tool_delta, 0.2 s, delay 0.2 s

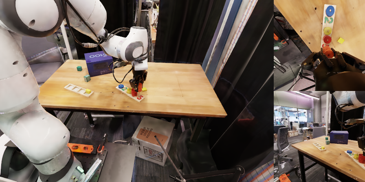R 11 519 676, 0 100 0, 61 0 79, 36. Camera 603, 0 62 78, 100 0 0

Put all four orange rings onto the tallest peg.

R500504502500500500464
